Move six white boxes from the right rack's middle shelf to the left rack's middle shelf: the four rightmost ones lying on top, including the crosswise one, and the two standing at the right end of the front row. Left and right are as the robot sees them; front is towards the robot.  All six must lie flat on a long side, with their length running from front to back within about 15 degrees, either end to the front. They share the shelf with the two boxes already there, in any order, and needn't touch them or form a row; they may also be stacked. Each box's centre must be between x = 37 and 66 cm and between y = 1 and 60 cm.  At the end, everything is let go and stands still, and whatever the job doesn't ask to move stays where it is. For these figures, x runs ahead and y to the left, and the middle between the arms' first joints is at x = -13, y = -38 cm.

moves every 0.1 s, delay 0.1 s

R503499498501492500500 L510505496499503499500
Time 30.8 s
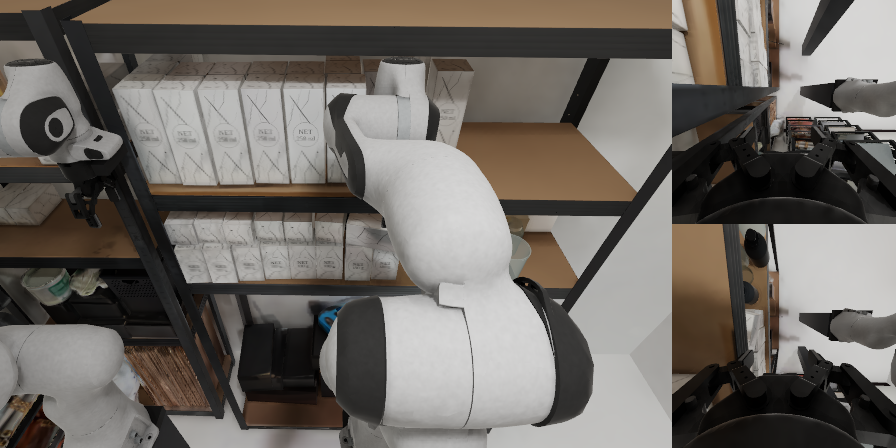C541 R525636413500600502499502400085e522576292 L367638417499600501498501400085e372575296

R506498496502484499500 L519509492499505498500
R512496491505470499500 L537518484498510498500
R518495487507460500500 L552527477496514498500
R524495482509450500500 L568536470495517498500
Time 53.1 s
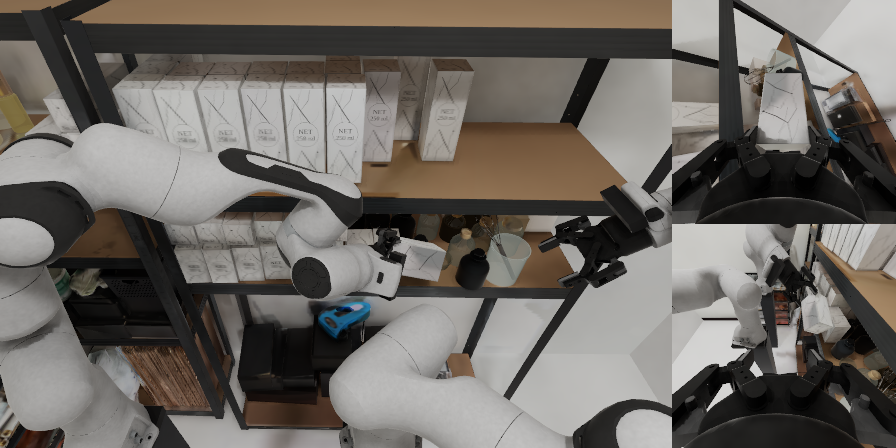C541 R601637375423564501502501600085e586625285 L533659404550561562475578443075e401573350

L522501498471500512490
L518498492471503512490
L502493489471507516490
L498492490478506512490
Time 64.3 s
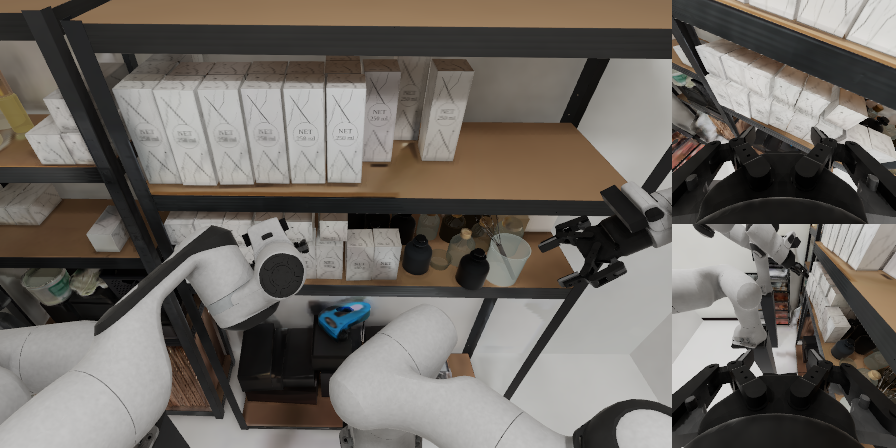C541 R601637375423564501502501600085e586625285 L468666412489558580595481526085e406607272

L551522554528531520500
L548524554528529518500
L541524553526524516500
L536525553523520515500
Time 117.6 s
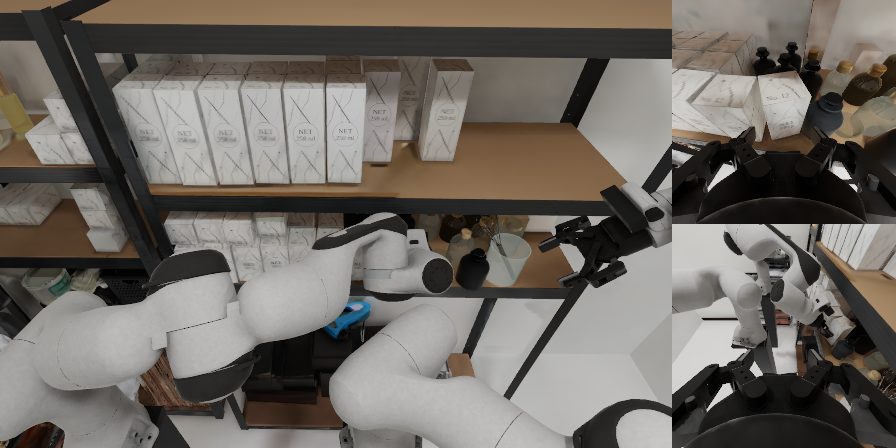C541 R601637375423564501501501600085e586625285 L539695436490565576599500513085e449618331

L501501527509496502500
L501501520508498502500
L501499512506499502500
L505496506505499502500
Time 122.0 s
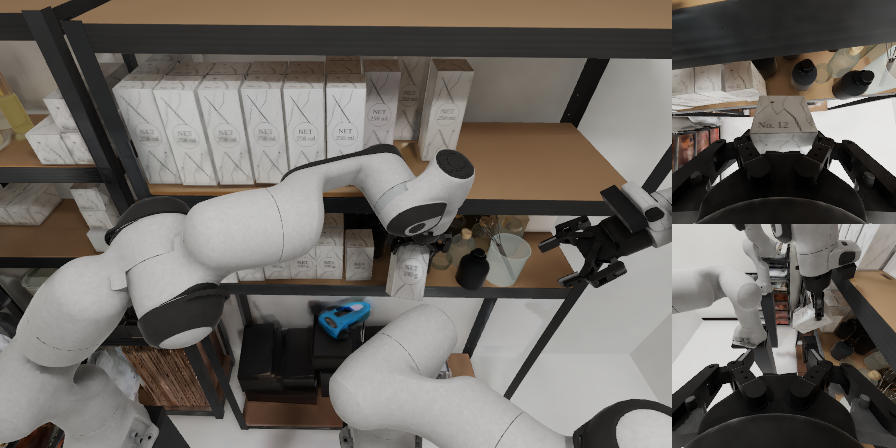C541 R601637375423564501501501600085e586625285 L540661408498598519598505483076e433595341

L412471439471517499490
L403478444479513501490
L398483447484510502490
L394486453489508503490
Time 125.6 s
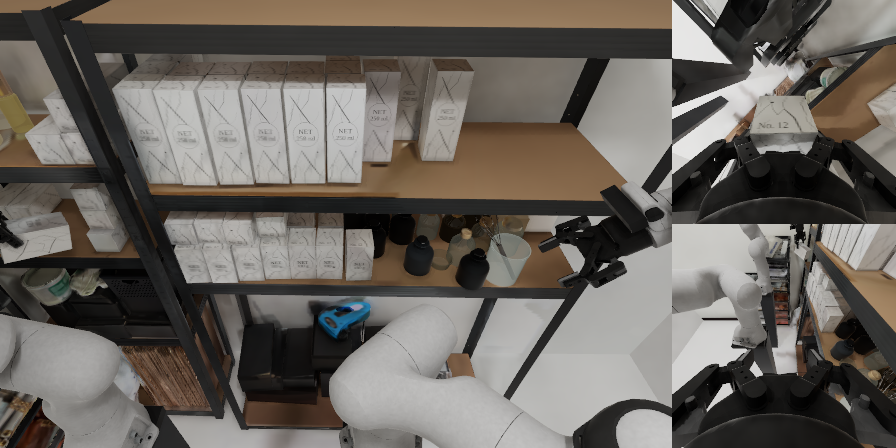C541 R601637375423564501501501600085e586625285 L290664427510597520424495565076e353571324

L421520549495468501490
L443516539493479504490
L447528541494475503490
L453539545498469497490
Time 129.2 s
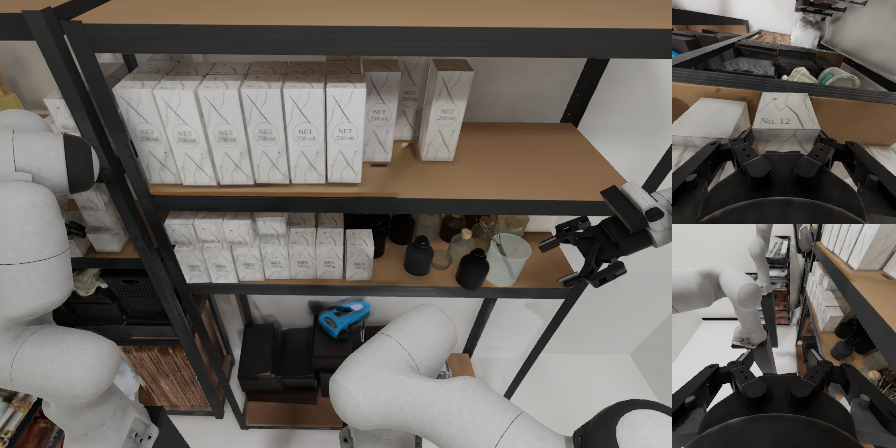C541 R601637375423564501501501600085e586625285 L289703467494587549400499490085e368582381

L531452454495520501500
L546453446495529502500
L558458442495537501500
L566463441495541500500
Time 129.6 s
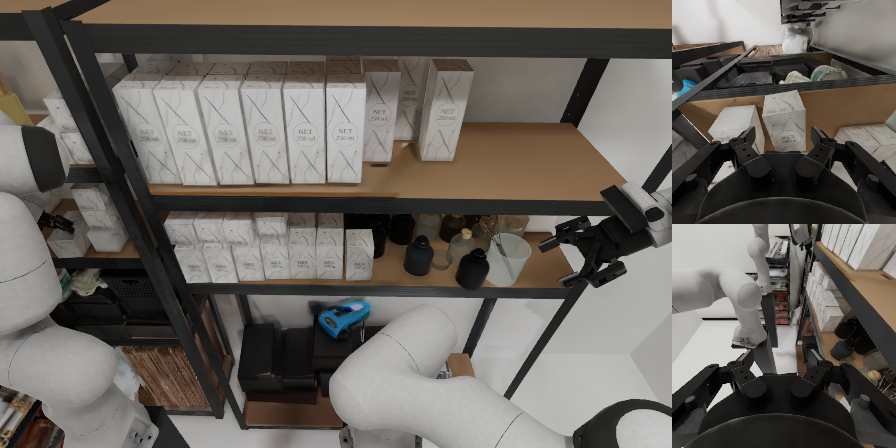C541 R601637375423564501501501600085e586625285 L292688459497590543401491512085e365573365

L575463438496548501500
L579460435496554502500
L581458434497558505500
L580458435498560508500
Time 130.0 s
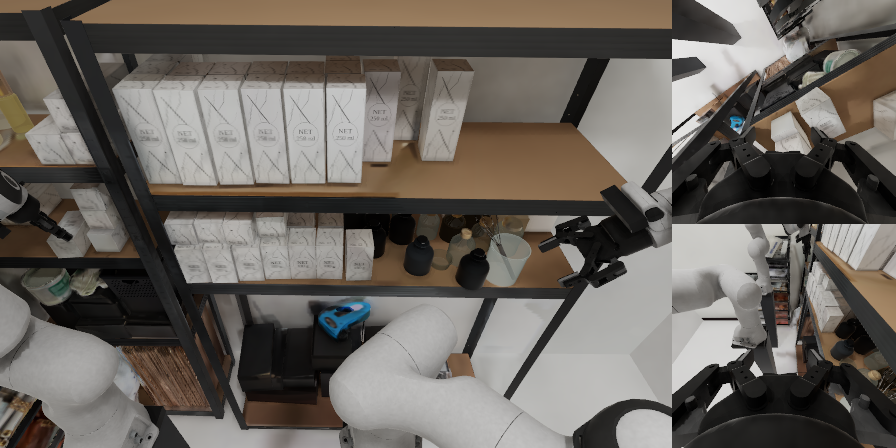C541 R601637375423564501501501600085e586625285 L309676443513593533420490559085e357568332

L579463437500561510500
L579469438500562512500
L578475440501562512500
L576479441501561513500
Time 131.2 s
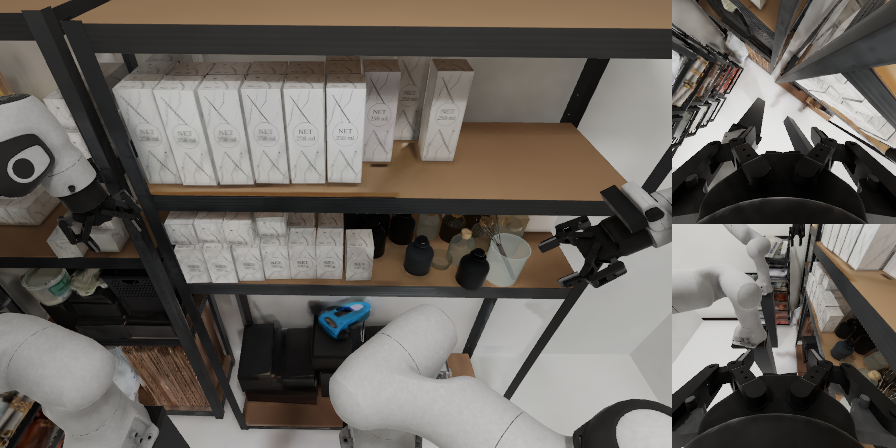C541 R601637375423564501501501600085e586625285 L380646403515599504586485549085e344590284

L587529480503557506500
L588535487503555505500
L586542494502551505460
L585548499500547506460
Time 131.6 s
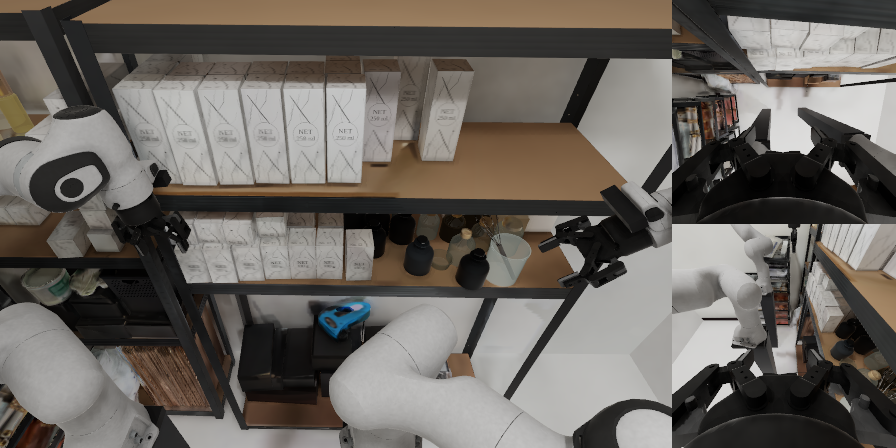C541 R601637375423564501501501600085e586625285 L411651396512599504598489483085e336586296

L584553503500542506460
L583555506499537505460
L582555509499531504460
L581555512500527504460
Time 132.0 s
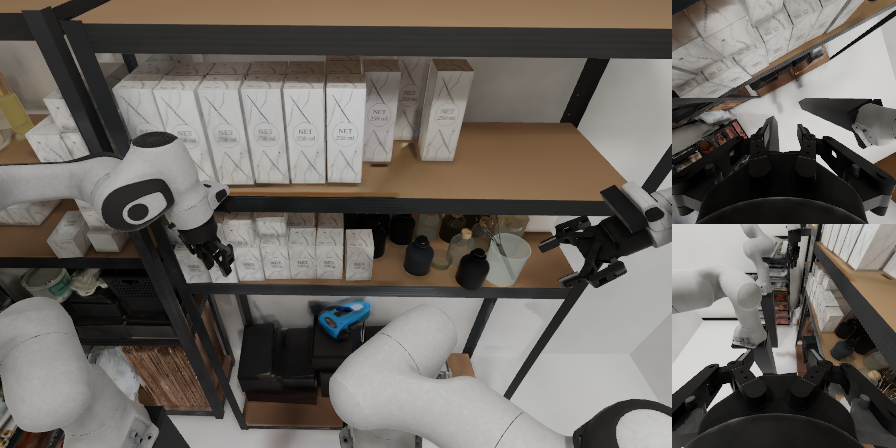C541 R601637375423564501501501600085e586625285 L434663396511599503585492448040e342575313

L580556514500520503466
L580559515501516502481
L578562516501509501495
L577565517502504500500
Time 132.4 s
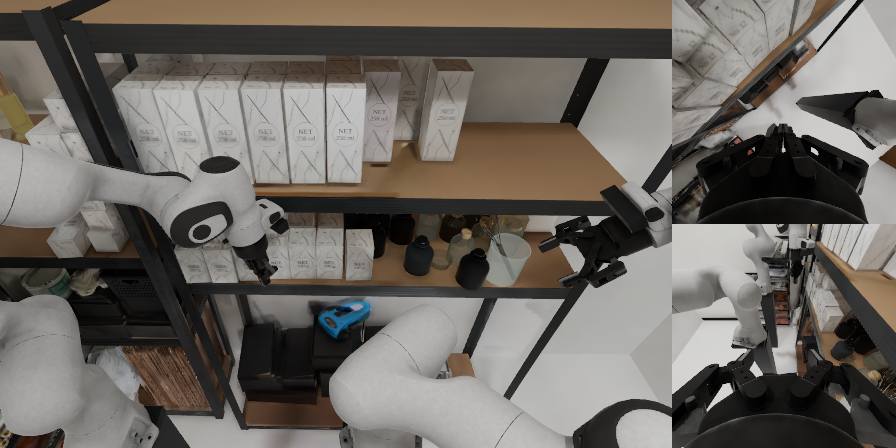C541 R601637375423564501501501600085e586625285 L458677399513599503572493431001e364567331

L576565520503498498500
L576565521505494496500
L575560524508486494499
L573554525511480493499
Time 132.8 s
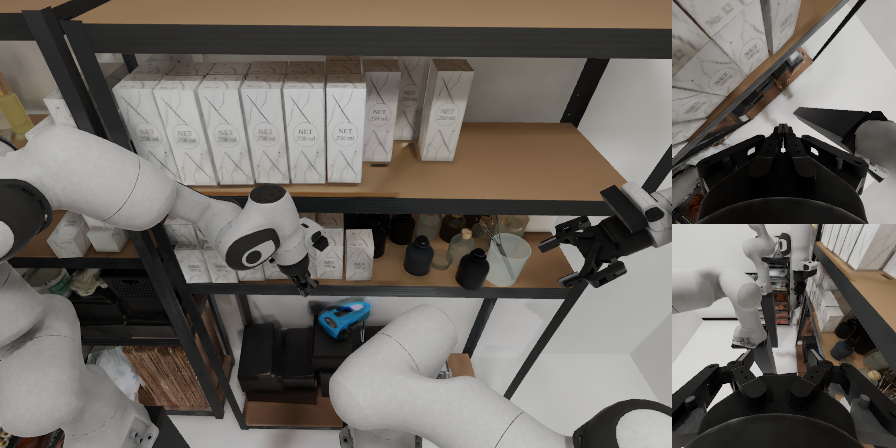C541 R601637375423564501501501600085e586625285 L484696405519598509573492433001e392570345

L563542526514476493499
L554532527516474493499
L542519528519471494499
L534509529521470494499
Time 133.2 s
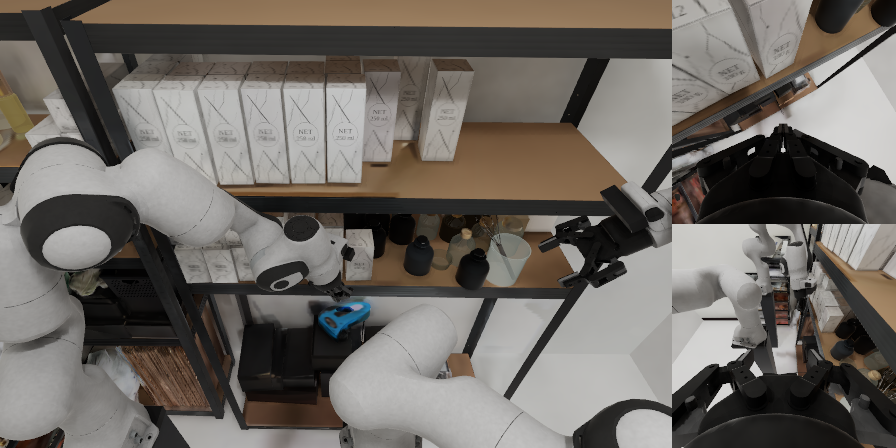C541 R601637375423564501501501600085e586625285 L500706410522594524587492451001e410577349

L532501533526465497499
L533496536530461498499
L533496541531461503499
L535496546531464506499
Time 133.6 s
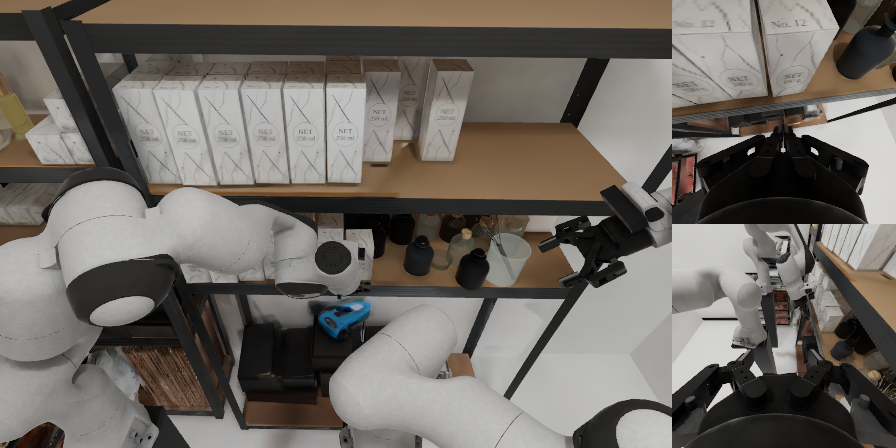C541 R601637375423564501501501600085e586625285 L509707418508585552600496492001e428588336

L530499547525474505499
L524501546519483504499
L512499537513491502499
L503496527508495501499
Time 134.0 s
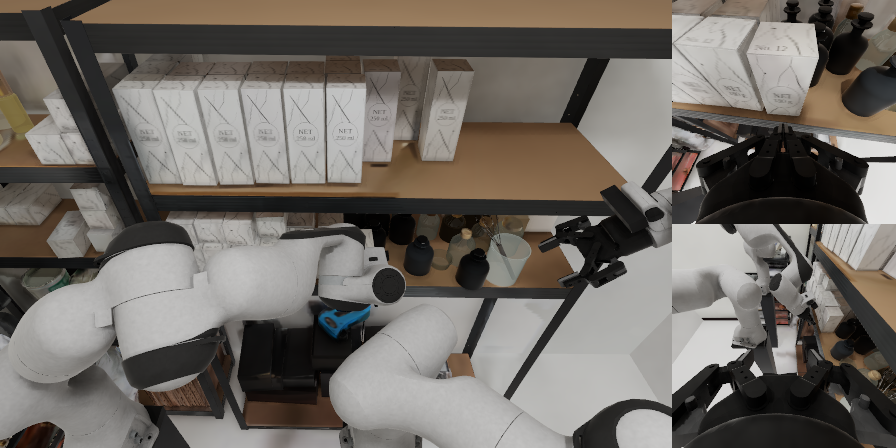C541 R601637375423564501501501600085e586625285 L518709426491574567599501512001e440602327

L499492518505496500499
L497489511504497500499
L497489508504497500499
L497490506503498500499
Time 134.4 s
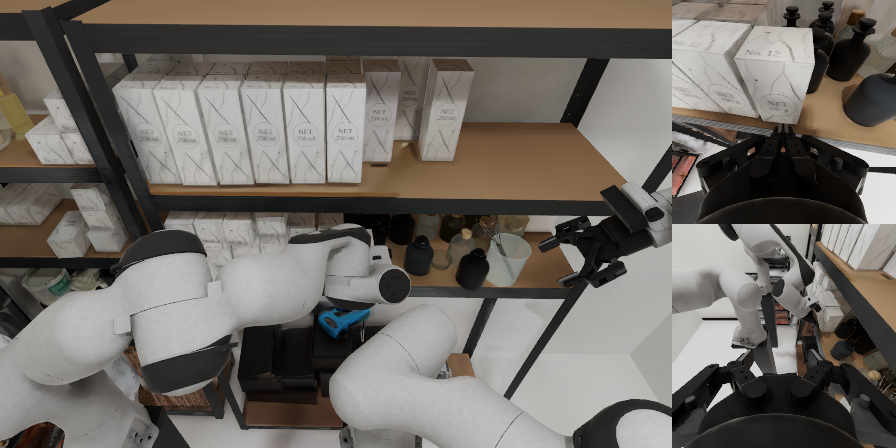C541 R601637375423564501501501600085e586625285 L519709430490573568599501514001e442605328

L497492505503498500499
L498494503
L499497500
hold
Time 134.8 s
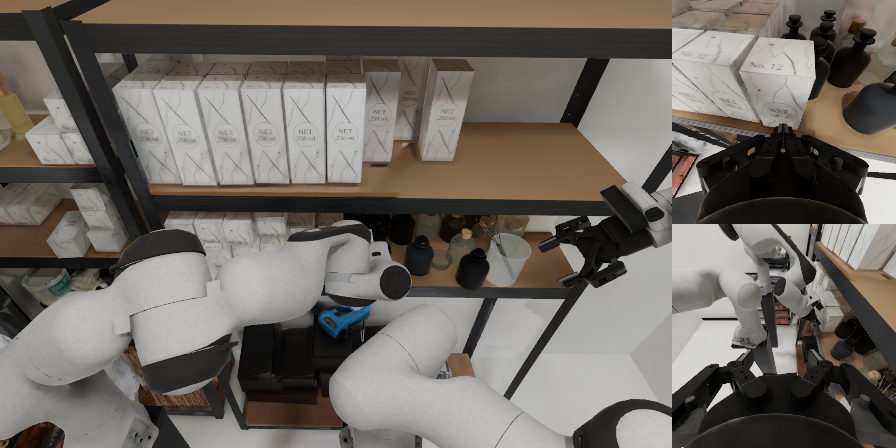C541 R601637375423564501501501600085e586625285 L518707431489572569599500516001e442605328

hold
hold
L498501502
L498501502
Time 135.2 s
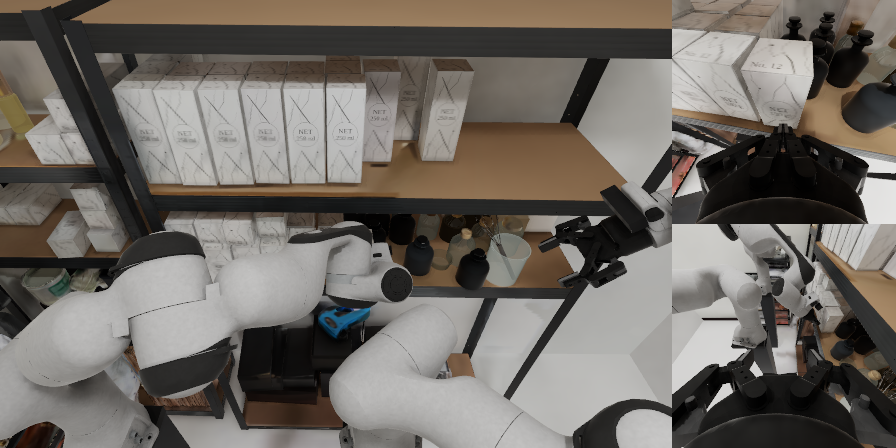C541 R601637375423564501501501600085e586625285 L518707430489571569599500516001e442605327

L499500502
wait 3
L505500506
L509499513
L512499517
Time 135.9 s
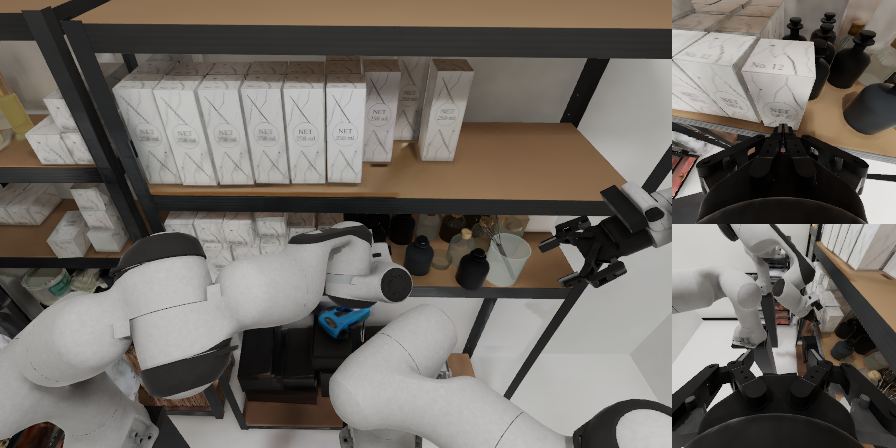C541 R601637375423564501501501600085e586625285 L518707431489571570599500516001e443606328

L514500521
L515502521
L515504520
L514506517
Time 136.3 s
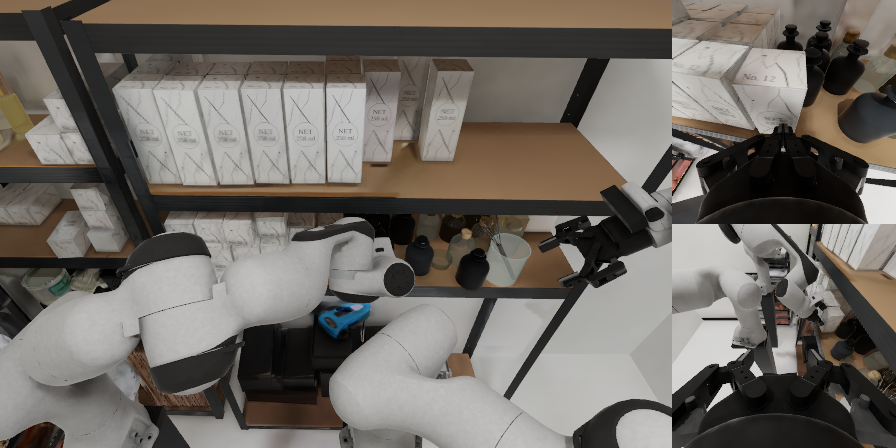C541 R601637375423564501501501600085e586625285 L521705436489569571599499516001e444608330

L513506516
L510506512497501501499
L507505509497501501499
L505505507497500501499
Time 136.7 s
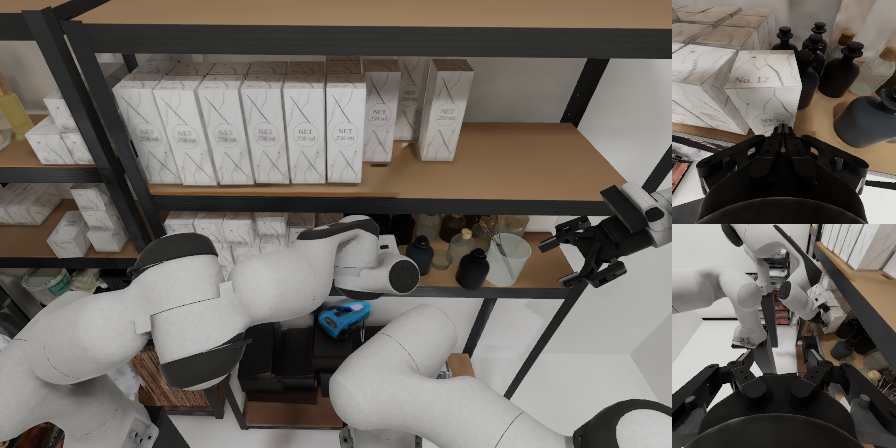C541 R601637375423564501501501600085e586625285 L524706439490569572599499515001e445610332

L503505506497500501499
L503504502497500500540
L502504498497500500540
L496494493498504500540
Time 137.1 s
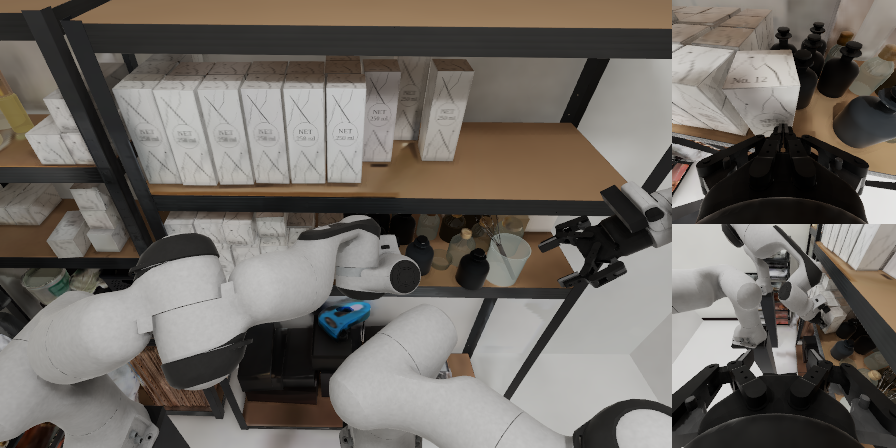C541 R601637375423564501501501600085e586625285 L524706439490569572599499515008e445611332

L489485487500508501540
L483476483502512501540
L475469477503514501540
L472472476501512501533
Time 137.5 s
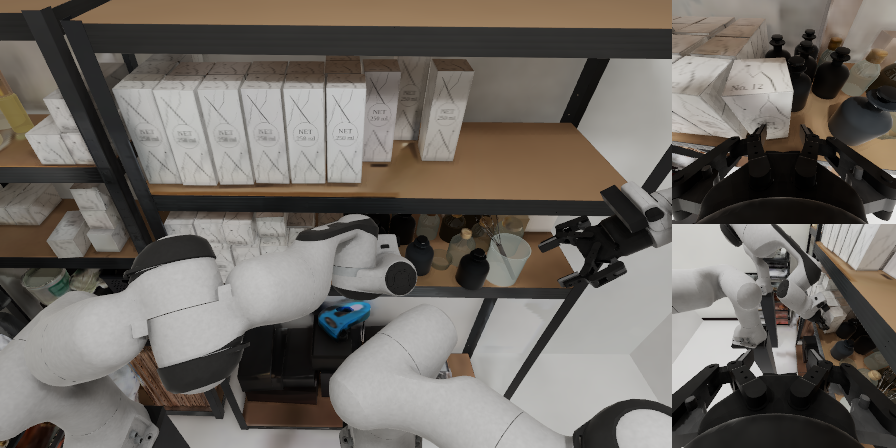C541 R601637375423564501501501600085e586625285 L524702439495566575600500507058e444609329

L473478476499509500521
L478489480497506500508
L483496485496503499500
L487500489496502499500
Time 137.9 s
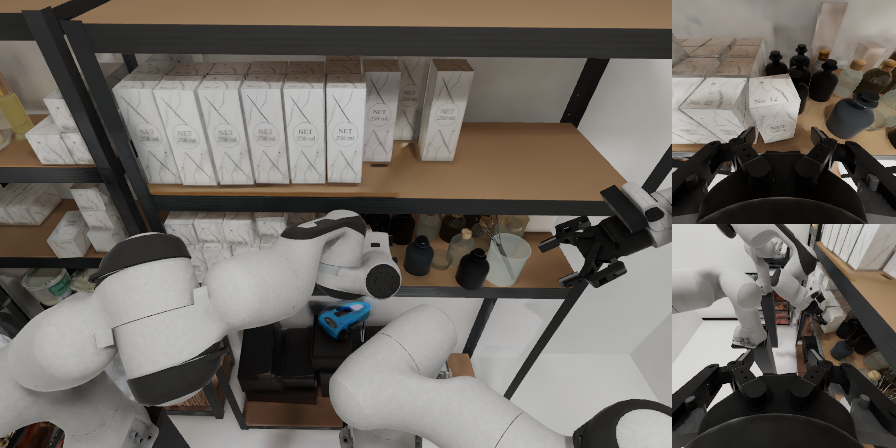C541 R601637375423564501501501600085e586625285 L520695435501564577600500499085e440602323

L490501491497502500500
L492501492498502500500
L493500492
L493500492
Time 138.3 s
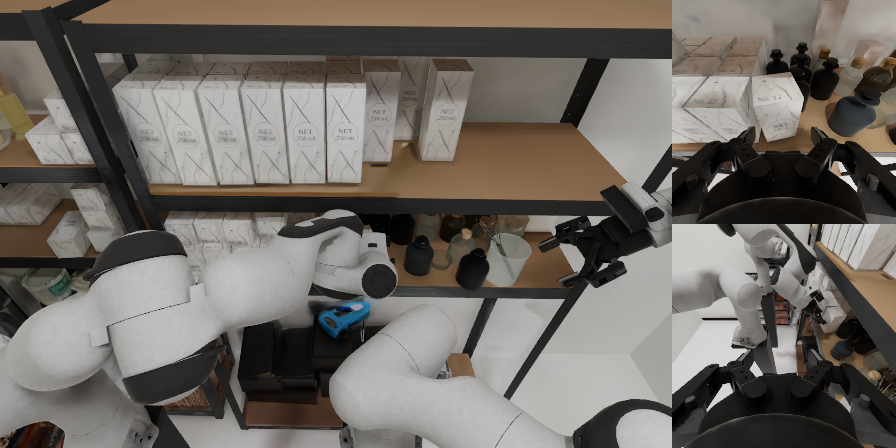C541 R601637375423564501501501600085e586625285 L519695434501564577600501498085e439601323

L494499494
L496498496
L499499499
L500499500
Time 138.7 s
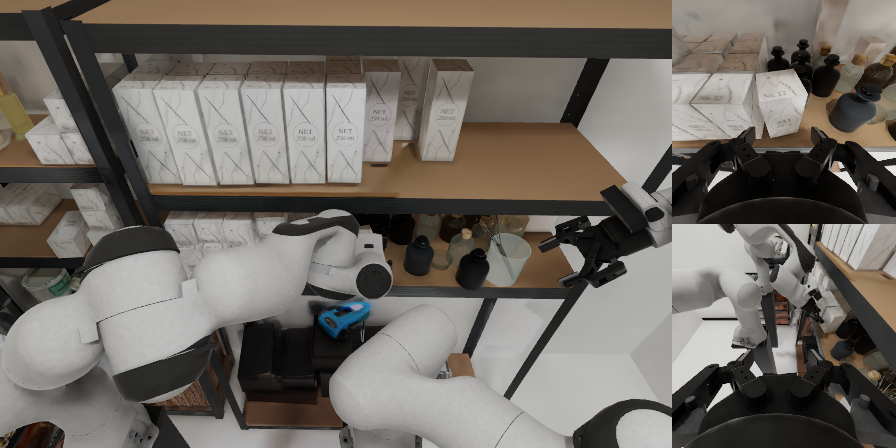C541 R601637375423564501501501600085e586625285 L517695432502566575600500497085e437599323

L501500501
L502501502
L502501502
L502501502
L502501502
L502501502
L502501502
L502501502
L502501502
L502501502
L502501502
L502500501
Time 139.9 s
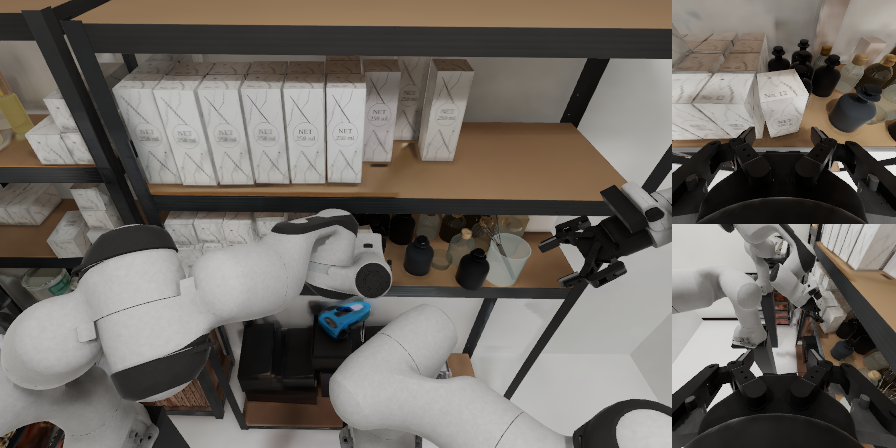C541 R601637375423564501501501600085e586625285 L517695432502566575600500497085e437598323

L502500501
L502499501
L502499501
L502498501
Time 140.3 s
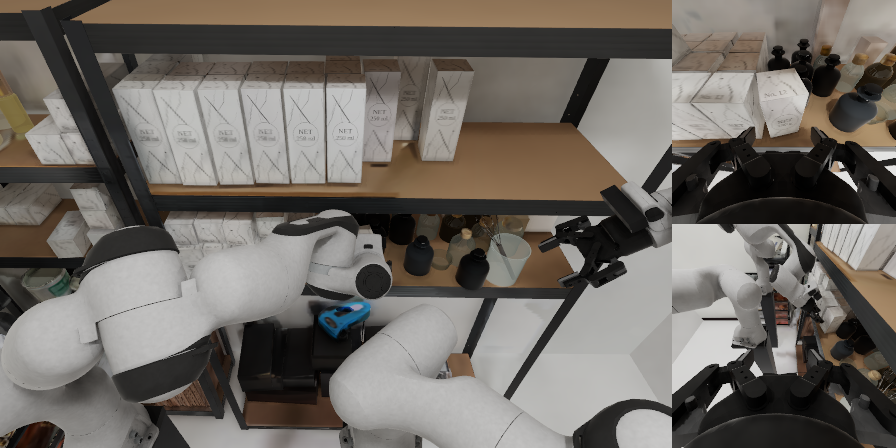C541 R601637375423564501501501600085e586625285 L517695432502565576600500497085e437599323

hold
hold
hold
hold
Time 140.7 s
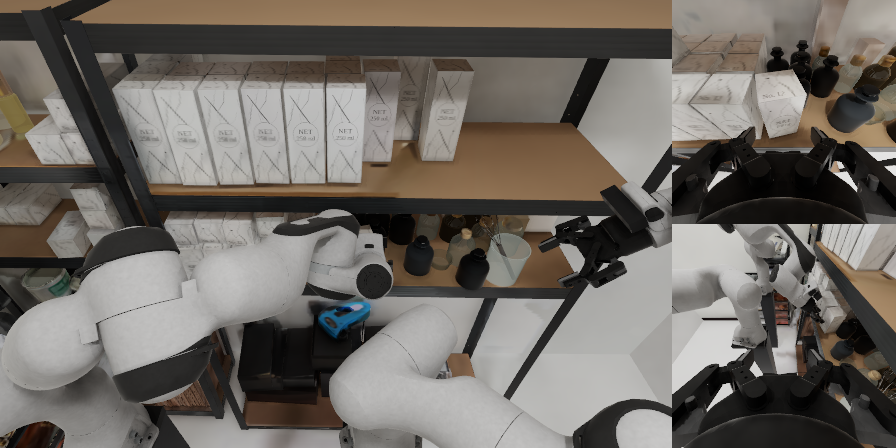C541 R601637375423564501501501600085e586625285 L517695432502565576600500497085e437599323

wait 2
L500501510501498500500
L501501520502497500500
L501501527505497500500
L500501530506497500500
L501502522505498500500
L502502512503499500500
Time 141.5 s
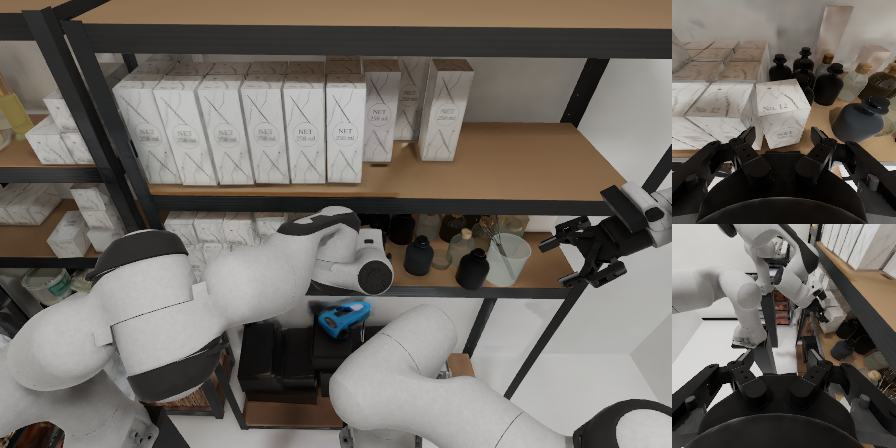C541 R601637375423564501501501600085e586625285 L517694439500562579600500499085e440602324

L507502506
L510501504
L511500505500500499500
L512501505
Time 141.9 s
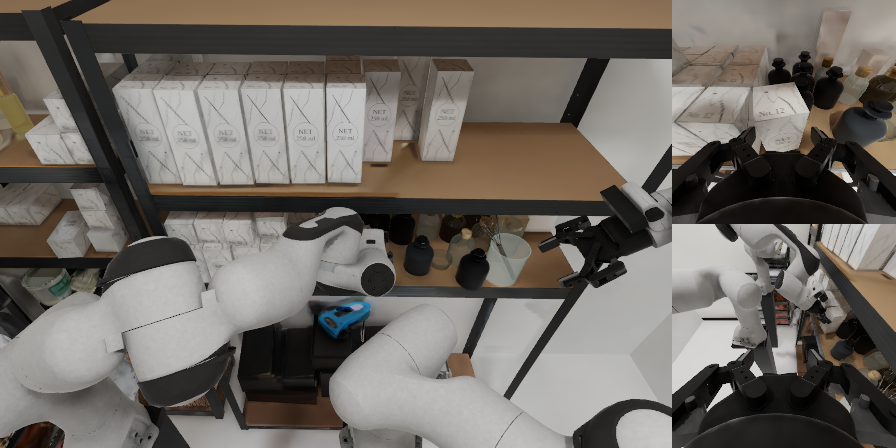C541 R601637375423564501501501600085e586625285 L518695441500559580600501499085e441605324

L507502509501495499500
L503503512502490499500
L500504517503485499500
L499505520504482500500
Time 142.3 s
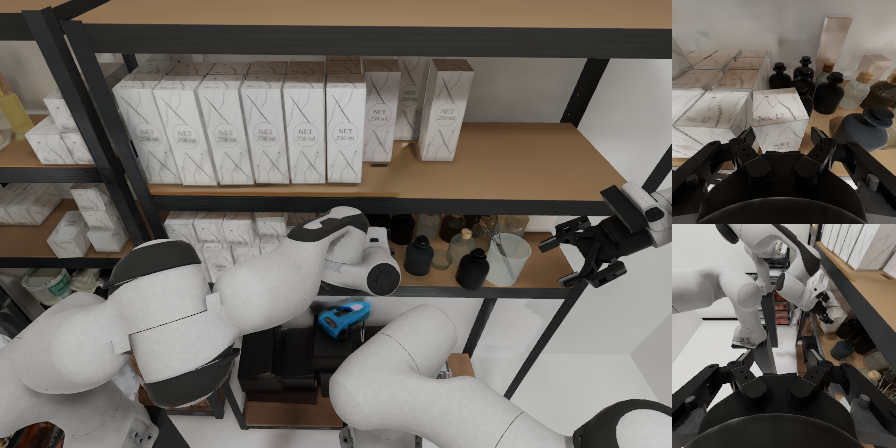C541 R601637375423564501501501600085e586625285 L518693444494556582600501506085e443608325

L500506518504483500500
L501506516503485500500
L503507511501490499500
L503507506499494498500
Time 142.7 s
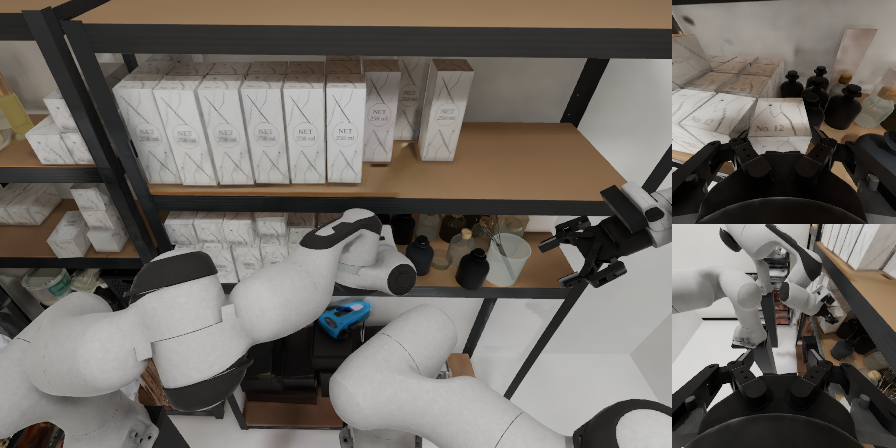C541 R601637375423564501501501600085e586625285 L517693449482551584598501520085e446614326

L503506503497497498500
L502505500496497498500
L502505499496498498500e501503503
L502504499496498498500e501503502
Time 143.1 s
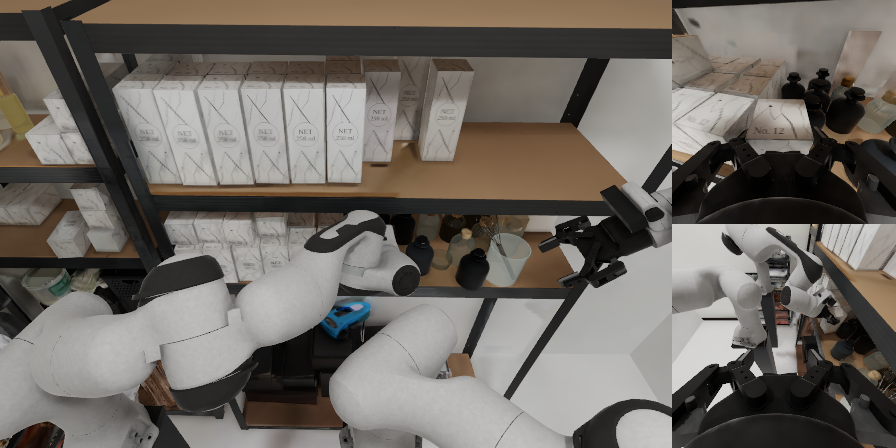C541 R601637375423564501501501600085e586625285 L518694450480551584597500523085e448616327

L503504499497499499500
L502502500
L502502501
L501501500
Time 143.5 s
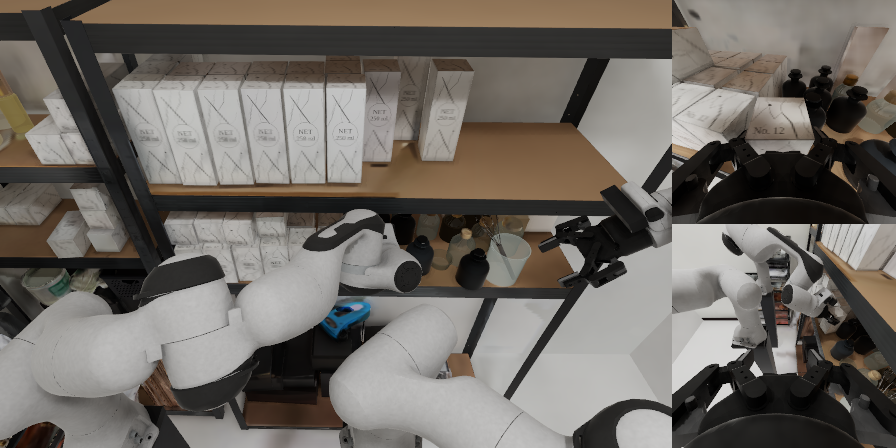C541 R601637375423564501501501600085e586625285 L518695450480553582597499524085e448617327

hold
hold
hold
hold
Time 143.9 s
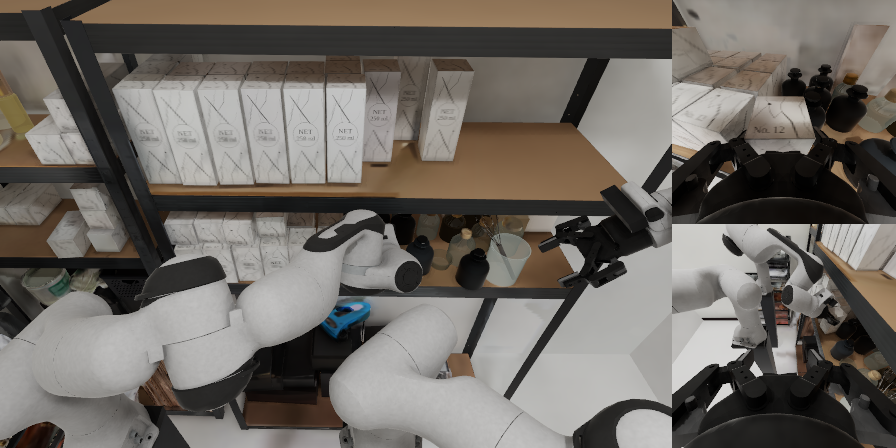C541 R601637375423564501501501600085e586625285 L518695450480553582597500524085e448617327

hold
L500499500500500500470
L500499500500500500470
L500498500500500500471
L500497500500501500479
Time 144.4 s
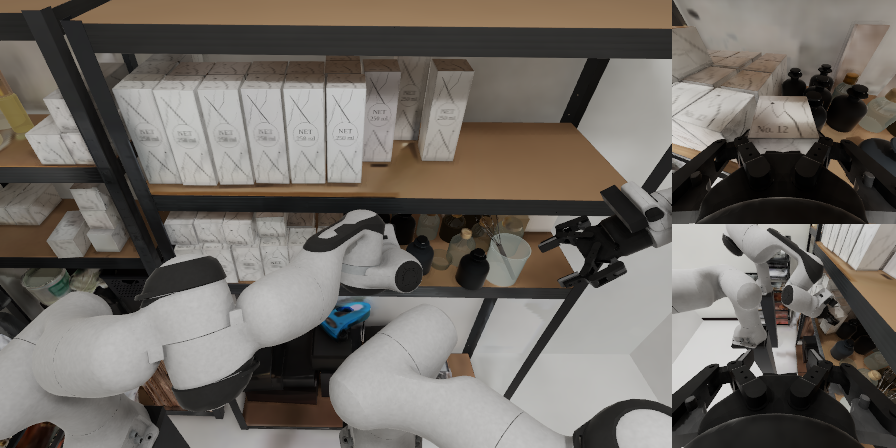C541 R601637375423564501501501600085e586625285 L518695450479553582597500524076e448617327

L502491493500501500479
L504485485500500500479
L508478467498505499490
L509472450495509499490e479466468
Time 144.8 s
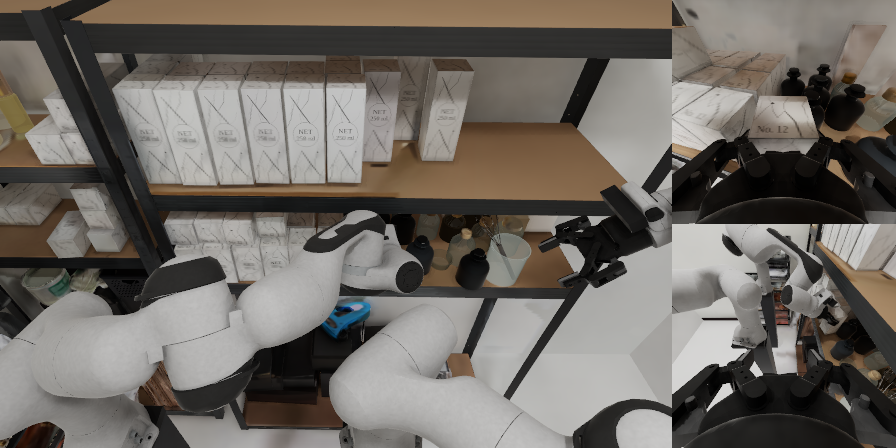C541 R601637375423564501501501600085e586625285 L520695448481553582597500523076e447616326

L504464441486523498490e458432473
L495459437477535497490
L481460441469543499490
L469463445465546502490
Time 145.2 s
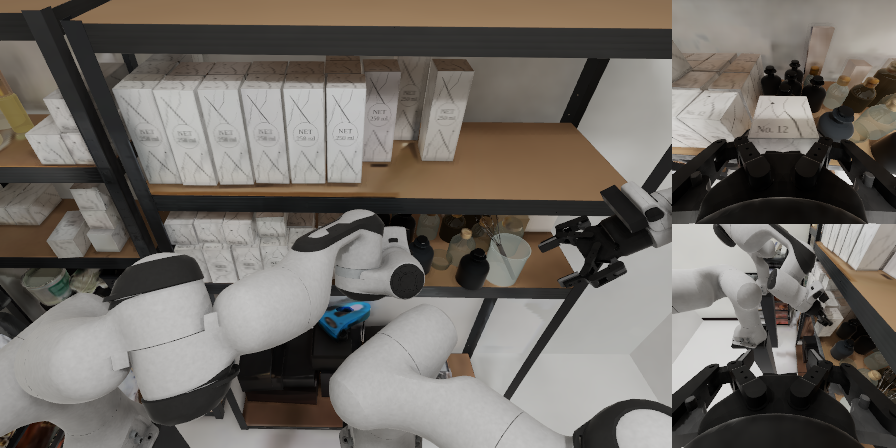C541 R601637375423564501501501600085e586625285 L529686434502561580600500498076e440606322

L465468448465544505490
L470470447467543506490
L468465446471539505490
L463463446474537506490
